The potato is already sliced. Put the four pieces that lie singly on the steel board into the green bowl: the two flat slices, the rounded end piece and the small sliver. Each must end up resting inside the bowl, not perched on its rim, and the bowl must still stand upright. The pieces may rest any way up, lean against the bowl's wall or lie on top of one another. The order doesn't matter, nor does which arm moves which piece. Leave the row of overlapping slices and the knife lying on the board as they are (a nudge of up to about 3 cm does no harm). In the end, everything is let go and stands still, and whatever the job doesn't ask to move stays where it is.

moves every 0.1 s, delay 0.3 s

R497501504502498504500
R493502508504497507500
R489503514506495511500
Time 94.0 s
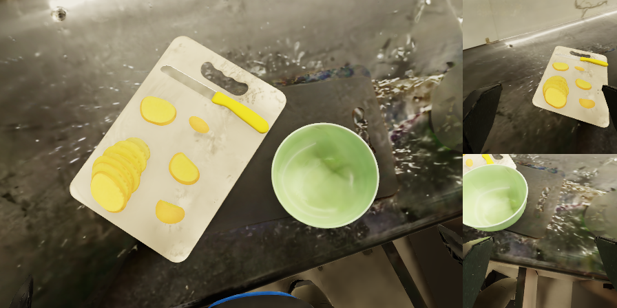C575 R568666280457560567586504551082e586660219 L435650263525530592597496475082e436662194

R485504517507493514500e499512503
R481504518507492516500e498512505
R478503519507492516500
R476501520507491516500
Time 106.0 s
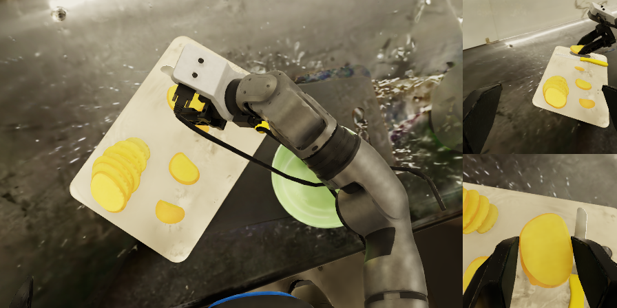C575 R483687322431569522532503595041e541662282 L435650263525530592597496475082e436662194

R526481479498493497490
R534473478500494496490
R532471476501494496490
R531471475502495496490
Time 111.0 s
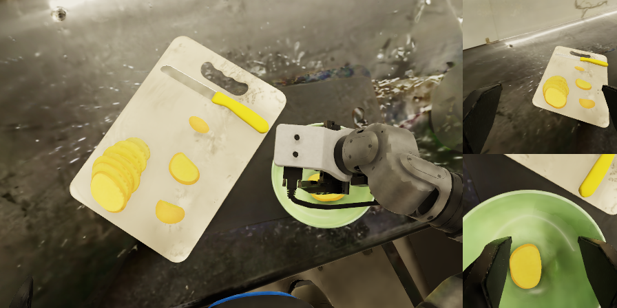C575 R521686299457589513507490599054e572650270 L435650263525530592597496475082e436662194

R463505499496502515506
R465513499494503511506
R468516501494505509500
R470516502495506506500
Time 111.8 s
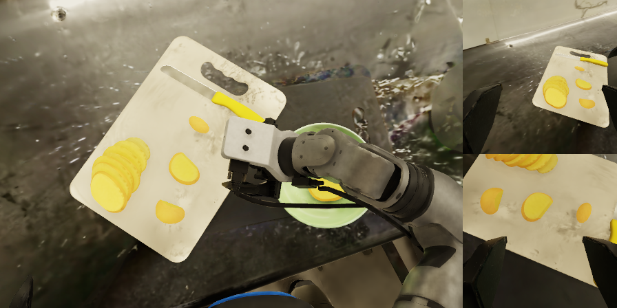C575 R496688300431571512516499599061e560664277 L435650263525530592597496475082e436662194

R486508501499503498500
R486507500500502497500
R484506499500501498500
R487505500501501498500
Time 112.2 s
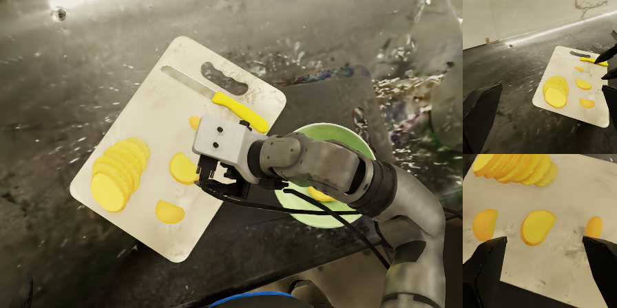C575 R488693302431571515523502597061e552669278 L435650263525530592597496475082e436662194

R492502499e496494503
R493501498501500498500e497493503
R493501497501500498500
R490503495
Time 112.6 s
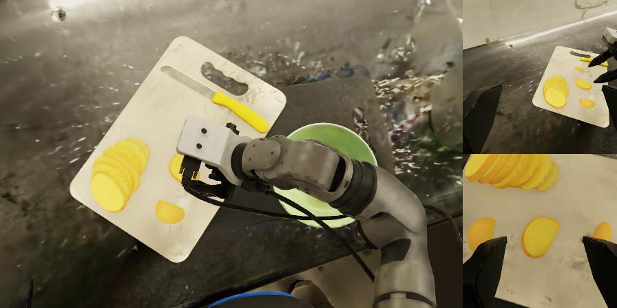C575 R484696302434573517527502596061e547671279 L435650263525530592597496475082e436662194

R491502496500499499500
R491502496500499498500
R491501497
R494500496
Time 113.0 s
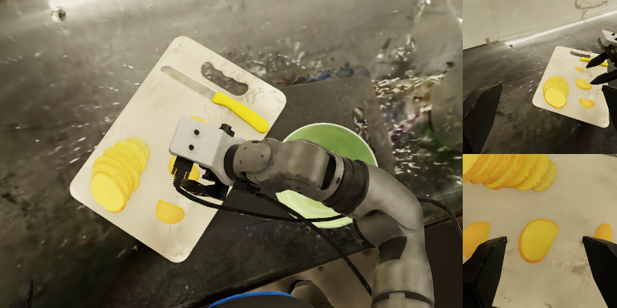C575 R482697302436575519529501596061e546670279 L435650263525530592597496475082e436662194

R496498497
R496497497
R496497497
R496497497
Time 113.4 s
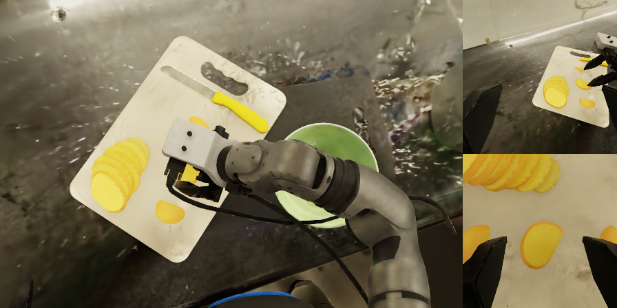C575 R481698302438576519530501595061e544670280 L435650263525530592597496475082e436662194

R496496497
R497497497
R498498497
R498499498
hold
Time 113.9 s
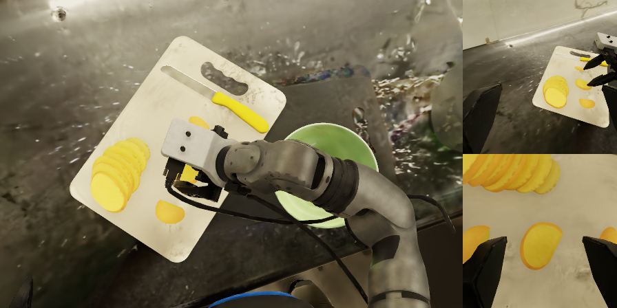C575 R481698302438576519529500596061e544670280 L435650263525530592597496475082e436662194

hold
hold
hold
R501507500500505500500
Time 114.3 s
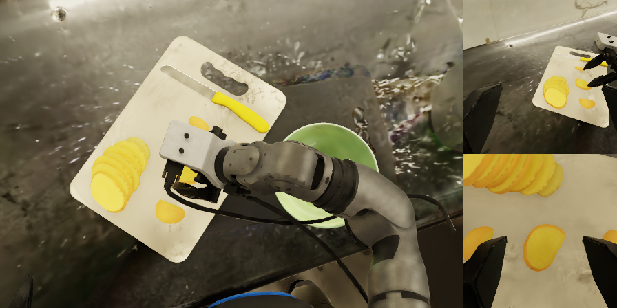C575 R480698301437576519528500596061e543670280 L435650263525530592597496475082e436662194

R502513499500509500500
R502513499500509500500
R503510500501507500500
R502509501501505500500
R502510499500503500500e504503498
R501507500500502500500e504500500
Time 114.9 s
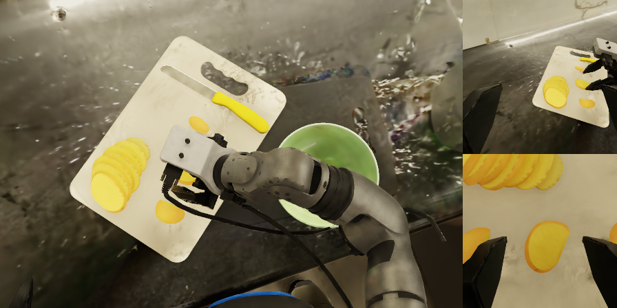C575 R480701301439575524536500593061e543674278 L435650263525530592597496475082e436662194

R501509498
R499508499
R501507500
R502508500
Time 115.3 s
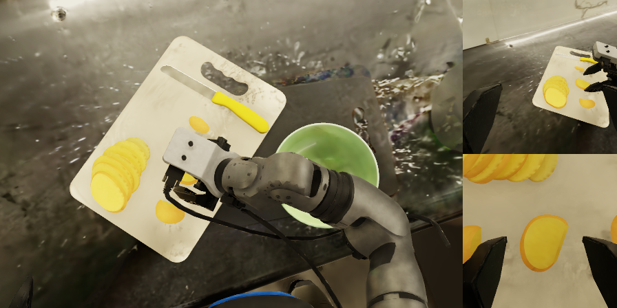C575 R481704301440575526539499592061e544676277 L435650263525530592597496475082e436662194

R503507501
R503506501
R502504501
R502504501
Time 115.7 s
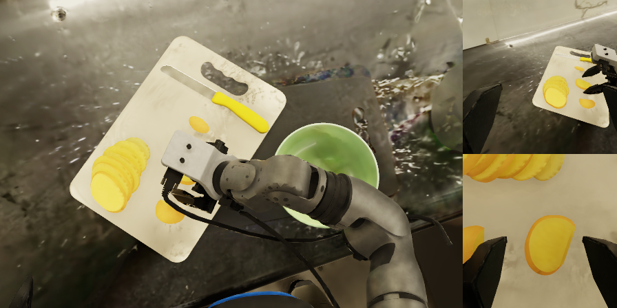C575 R480705300439575526539500592061e544676277 L435650263525530592597496475082e436662194

R503503501
R502503501
R502502501
R502502501
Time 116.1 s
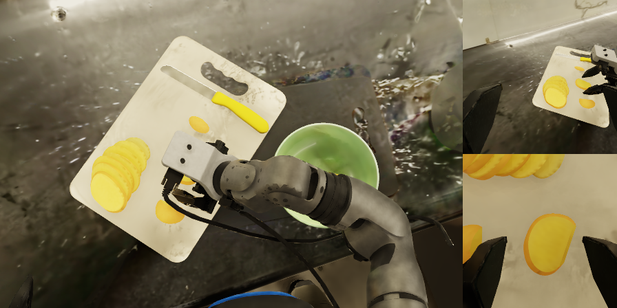C575 R480706301439575526539500592061e544676277 L435650263525530592597496475082e436662194

R502502500
R502502500
R502502500
R502502500
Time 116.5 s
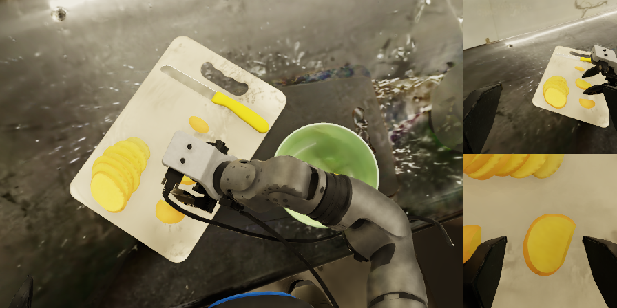C575 R480706301439575526539500592062e544676277 L435650263525530592597496475082e436662194

R501502500
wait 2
R501501500500501499460
R501501500500501499460
R501501500500500499460
R501502500499500499463
R501502500499500499463
R501501499499500499463
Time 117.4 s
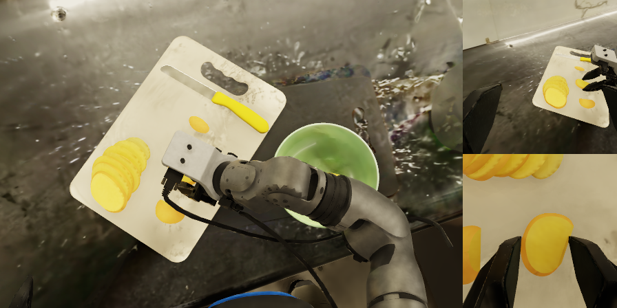C575 R480706301439575527539499592038e544677276 L435650263525530592597496475082e436662194

R500495499
R500489500
R500476500
R496464499
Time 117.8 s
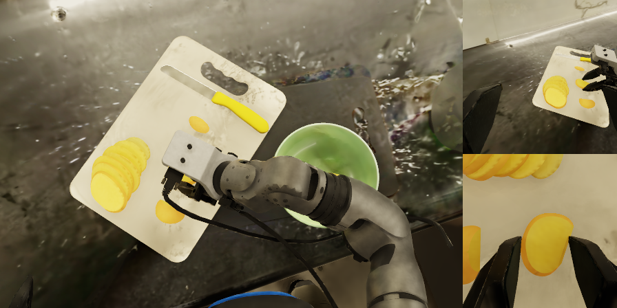C575 R480706301439575527539499592038e544676277 L435650263525530592597496475082e436662194

R494469498500499504490
R495483497500499503490e499491504
R495492498500499503490e502494502
R494493498500498503490
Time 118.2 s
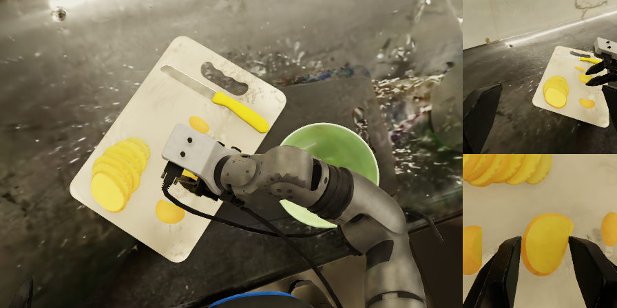C575 R482700302442577527541498591038e542674278 L435650263525530592597496475082e436662194

R492493497500498503490
R494493498500498503490
R495494499
R497496500
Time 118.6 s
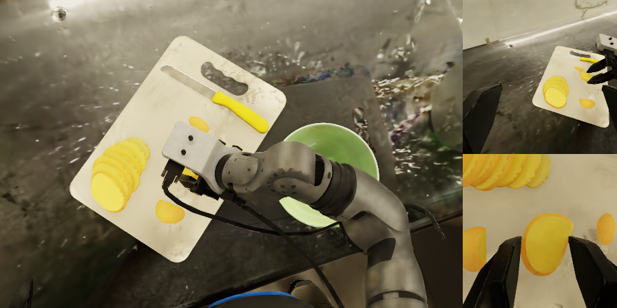C575 R482699301442577527541498591038e542672279 L435650263525530592597496475082e436662194

R498498500
hold
hold
hold
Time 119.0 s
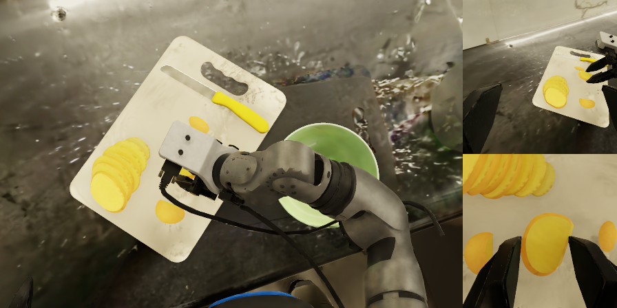C575 R480697301440576526539499592038e542672279 L435650263525530592597496475082e436662194

R506495502501500501490
R512489505502499503490
R519482506503498505490
R523479505504497506490
R527479503504496505490e535485495
R529479501504496504490e536483493
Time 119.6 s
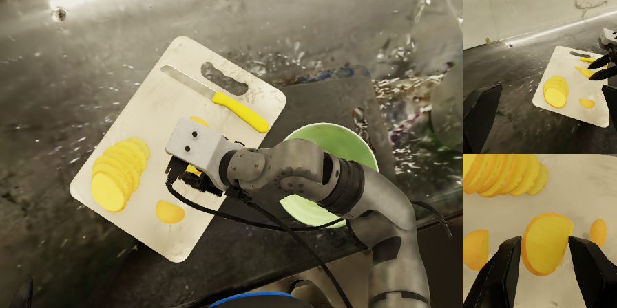C575 R483695302439574527539499592038e546670279 L435650263525530592597496475082e436662194

R530481498503496502490
R527481493501494502490
R531481493501496500490
R533482494501498499490
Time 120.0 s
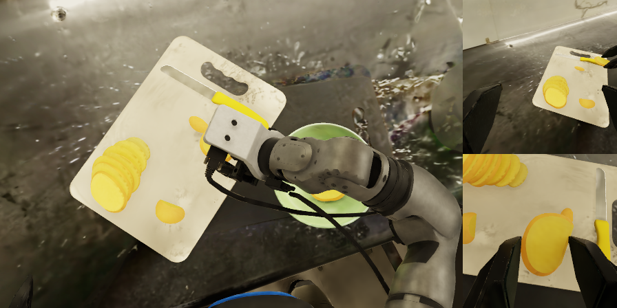C575 R494688305435570529536496593038e558665278 L435650263525530592597496475082e436662194

R535482494501499497490
R536484493500500496490
R537486493500502495490
R538489493500503494490
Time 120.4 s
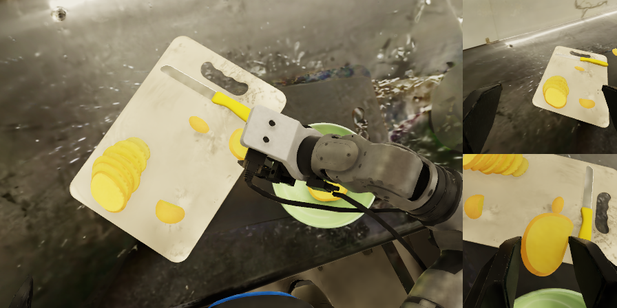C575 R505681303433570526531494595038e567659274 L435650263525530592597496475082e436662194

R537504494497505492490e518483477
R536517496494506490490e514488480
R528522498493506491490
R521530498492504492490
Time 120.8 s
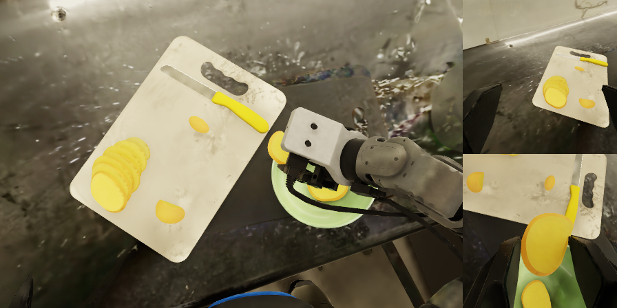C575 R517676300438574527532492594038e575653267 L435650263525530592597496475082e436662194

R517533497493504493490
R515534497493504493490
R512527498494503494490
R510522499495503495490
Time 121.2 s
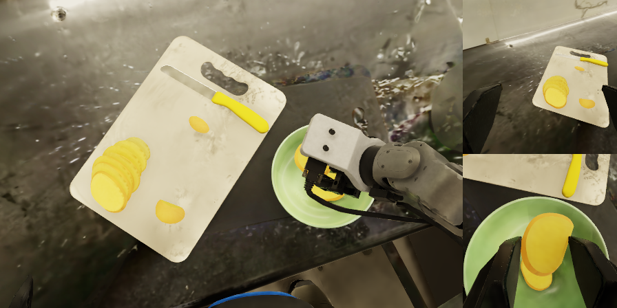C575 R526683298447582523535496594038e578650263 L435650263525530592597496475082e436662194

R509520498496502496490
R508517498497502497490
R507513499498502497490
R505511500498502498490
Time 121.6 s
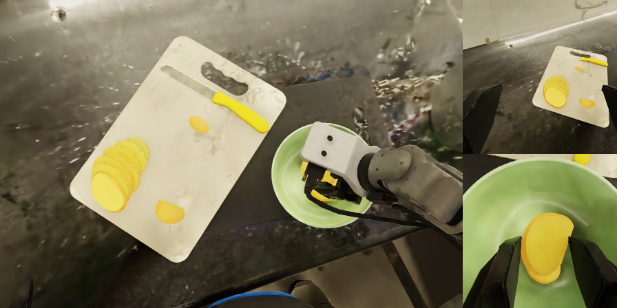C575 R528692297453586518536500593038e579653263 L435650263525530592597496475082e436662194

R505510500498502498490
R506511499498502498490
R506510499499502498490
R506509500499502498490
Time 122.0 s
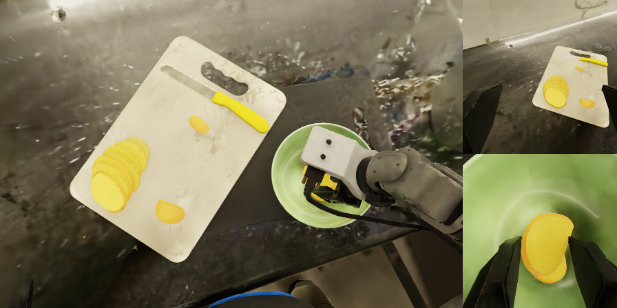C575 R529696296455588516537503593038e579654262 L435650263525530592597496475082e436662194

R505506501499501498514
R504505501499501498514
R504503502500501499512
R504502502
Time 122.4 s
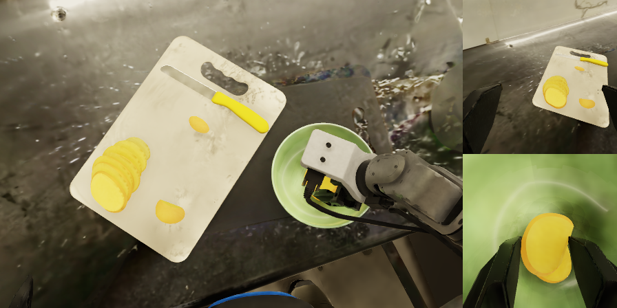C575 R530698295456589514537504593038e579655262 L435650263525530592597496475082e436662194

R505501502
R505502502
R504501502
R502501501
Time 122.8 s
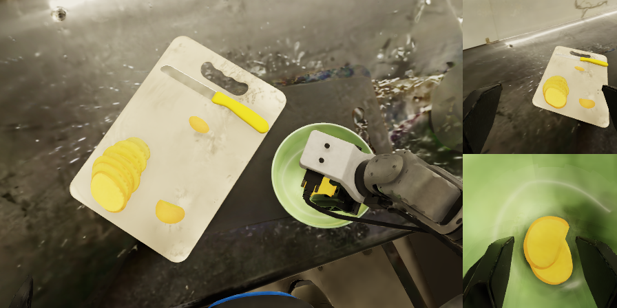C575 R530699295456589514537504593050e579655262 L435650263525530592597496475082e436662194

hold
hold
hold
hold
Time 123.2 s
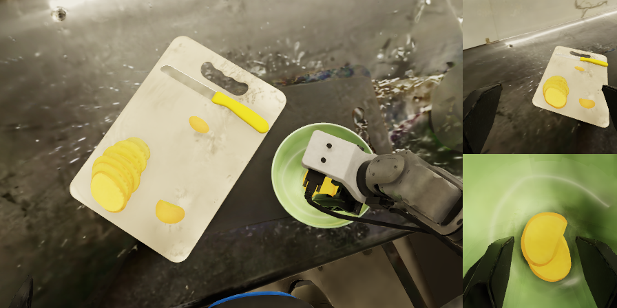C575 R531699295457589514538503593050e579655262 L435650263525530592597496475082e436662194

R495488503503500504500
R490476505506501508500
R480463503508499513500
R471457499509497517500
R462460493507494519500
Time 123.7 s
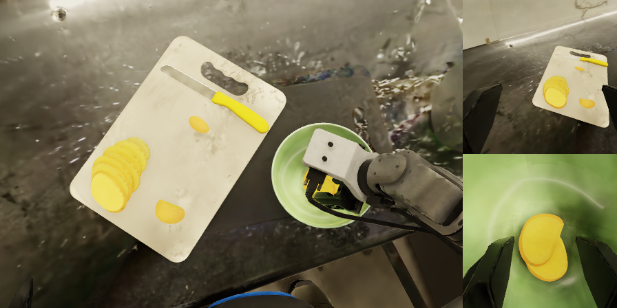C575 R531697296455588517538502592050e579655262 L435650263525530592597496475082e436662194

R456464489506492520500
R454478485502491517506
R455487483499491515506e487519518
R465495485498493511500e487518516
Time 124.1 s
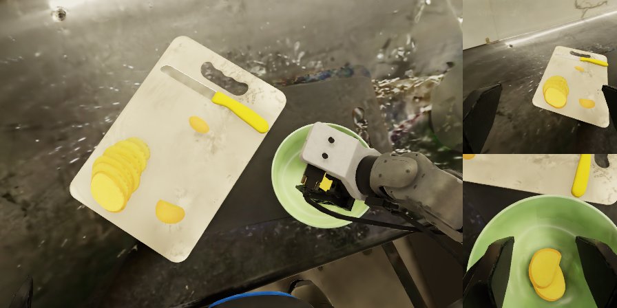C575 R521685296439576523536500593050e579654261 L435650263525530592597496475082e436662194

R468501486496494508500
R467505486496495506500
R473505487495495504500
R474508488495496502506
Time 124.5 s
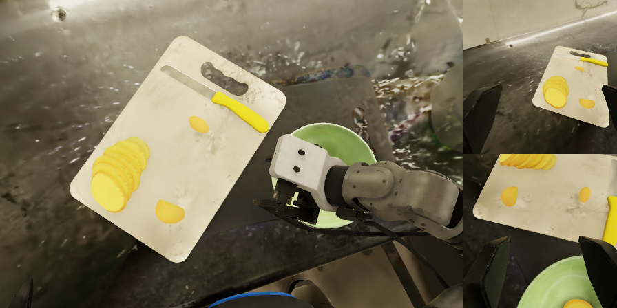C575 R507680291426564518527505596055e575659266 L435650263525530592597496475082e436662194

R470510488496496501507
R463513487496495501507
R465516488496496498500
R468519491498498495500
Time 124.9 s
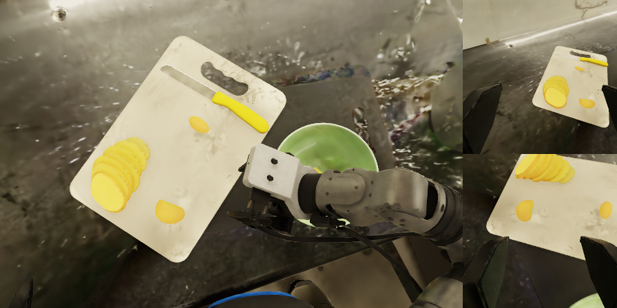C575 R498682287422561512522509597059e570663271 L435650263525530592597496475082e436662194

R470520492500498494500
R481515494500499495500e476510508
R484513496502499495500e478509505
R486512500504500494500
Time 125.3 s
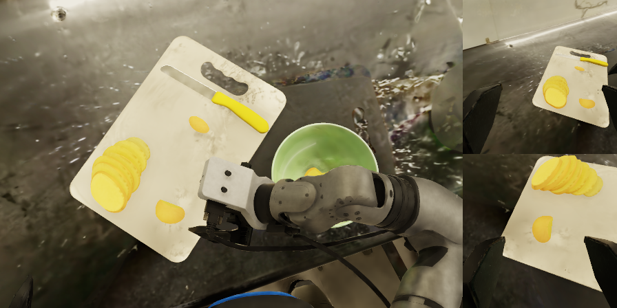C575 R486687284423563507519512598064e559667276 L435650263525530592597496475082e436662194

R486513499504499494500
R488512498503499495500
R490510498503499496500
R491507498504499497500
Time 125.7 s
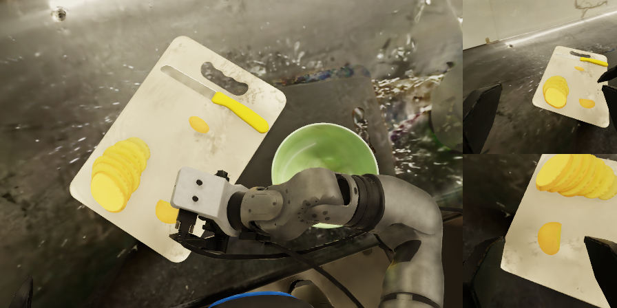C575 R479692283426567508519509598064e551670278 L435650263525530592597496475082e436662194

R493505498504499497500
R493504498503499498500
R492504497503499498500e488506499
R492504497503499498500e487506499
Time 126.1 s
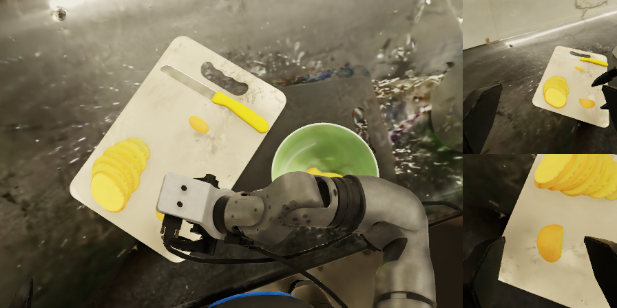C575 R477695283429570511520505598064e547671279 L435650263525530592597496475082e436662194

R494503497503498498500
R498502500
R498500498
R498500496
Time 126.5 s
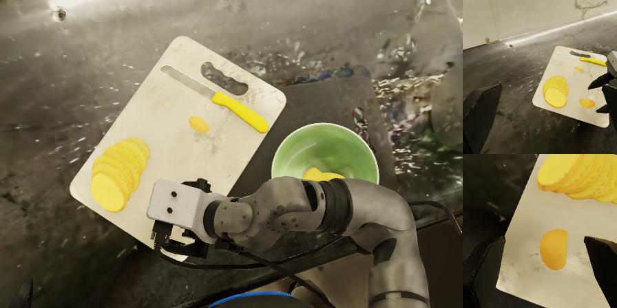C575 R475697282431571513520502598064e544673278 L435650263525530592597496475082e436662194

R498500496
R498499496
R498499496
R498499498
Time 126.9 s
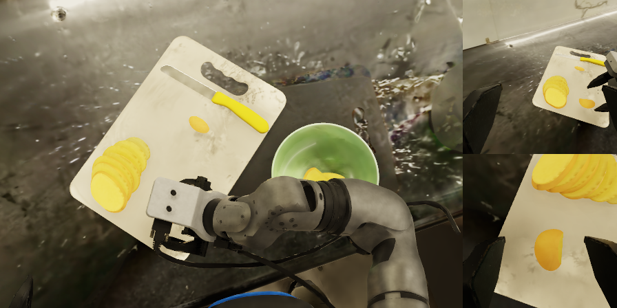C575 R475698283432571514521500598064e543673278 L435650263525530592597496475082e436662194

R499499498
hold
hold
hold
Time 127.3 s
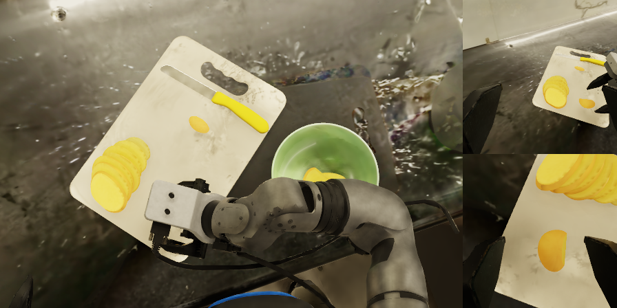C575 R474698283432572514520500598064e543673278 L435650263525530592597496475082e436662194

hold
R501507501500505500500
R501515501500509500500
R501519500499509500500
R500519500499507500500
R500514502500504500500
R500512501
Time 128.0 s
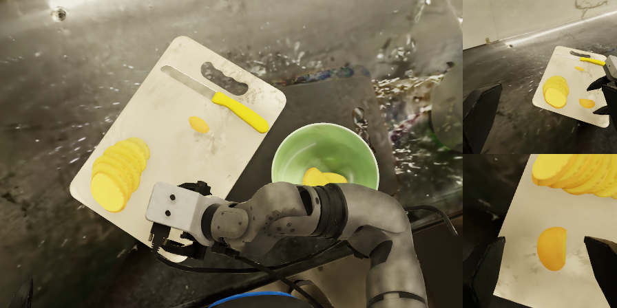C575 R474700282433572517525500597064e543675277 L435650263525530592597496475082e436662194

R500508500
R501508500
R498505493500501500493
R495504486500501500493
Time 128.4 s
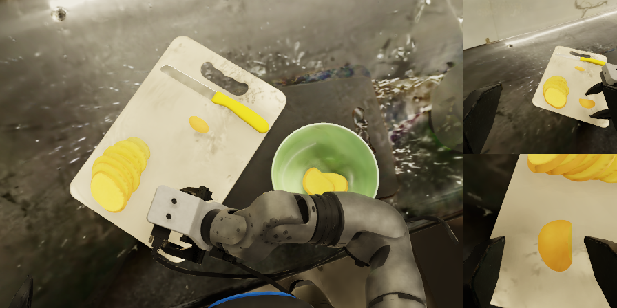C575 R474705283434572520529500596064e543678276 L435650263525530592597496475082e436662194

R493502479500500500485
R493502475500499500489
R494503476501499499487
R495503480502500499492e488512490
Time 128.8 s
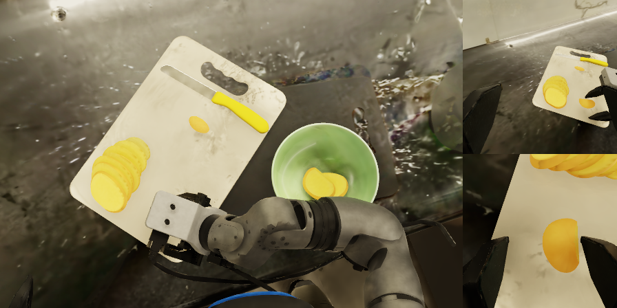C575 R474706281434572523530498595056e542680274 L435650263525530592597496475082e436662194

R497505487501500499495e492511491
R499507492501499499500
R501505498501500499460
R501505498500500499460
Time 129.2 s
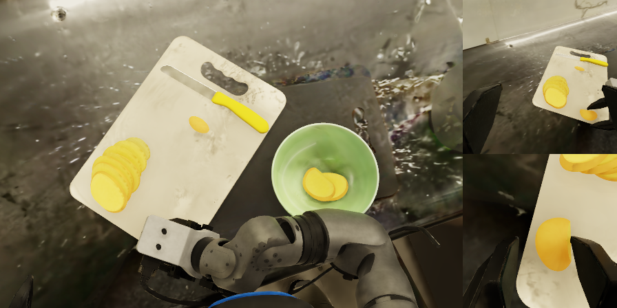C575 R471706274434571524530495595041e538683272 L435650263525530592597496475082e436662194

R501505496499499499472
R501505496499499499472
R501505496499499499472
R501499496
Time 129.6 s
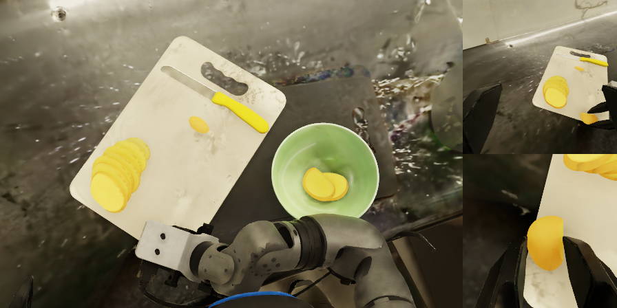C575 R471706274434571526530493595028e538684271 L435650263525530592597496475082e436662194

R500492496
R500479496
R499467499
R500475499
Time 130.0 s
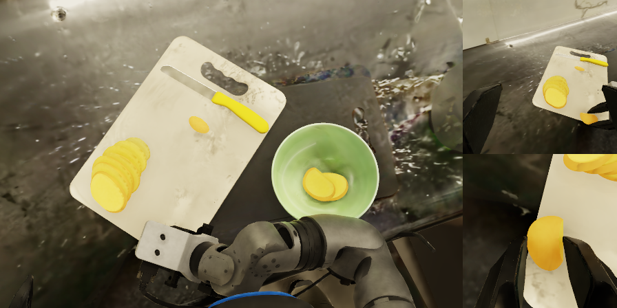C575 R471706274434571526530493595028e537684271 L435650263525530592597496475082e436662194

R500488499
R500497499
R499498500
R499498500
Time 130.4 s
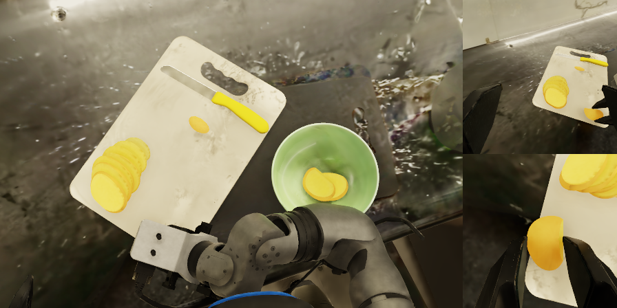C575 R471698273435571525529493595028e535680274 L435650263525530592597496475082e436662194

R499498500
R499498501
R499498501
hold
hold
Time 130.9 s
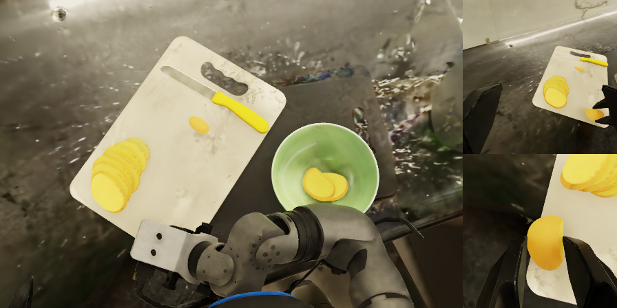C575 R471698273435572525529494595028e535680274 L435650263525530592597496475082e436662194

hold
R503496511504500500490
R507493522509500500490
R513490533513500499490
R517488537515501499490
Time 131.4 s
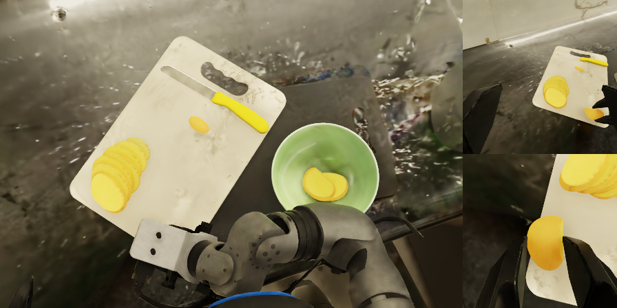C575 R471698273434571525529494595028e535679274 L435650263525530592597496475082e436662194

R513491526511500500490
R515490525509501500490
R518489527508501499490
R526489531508502498490
